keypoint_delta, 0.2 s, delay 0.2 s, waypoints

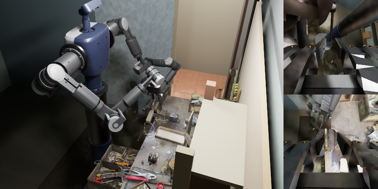R 96 992 1402, 15 88 46, 94 1 -33, 35. L 56 1125 1516, -57 78 -26, -80 -44 41, 24. Camera 1161, 0 56 83, 100 0 0

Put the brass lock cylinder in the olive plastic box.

R488502517495501501504500500 L499500499497498504504502499
